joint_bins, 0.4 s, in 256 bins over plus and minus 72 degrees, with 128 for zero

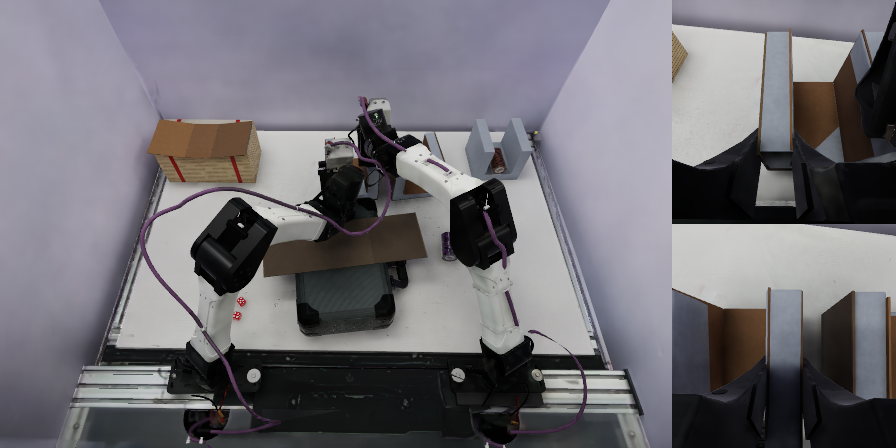R joints 29 127 108 -22 18 16, 534 -51 134, 78 9 -62, 10 -99 -2, 28. L joints -42 116 71 24 -47 -15, 471 44 131, 96 11 -24, 12 -99 0, 27. Camera -203 21 949, 54 2 -84, 0 -100 -2

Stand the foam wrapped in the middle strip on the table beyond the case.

128 129 126 130 128 128 47 128 130 127 131 128 128 48
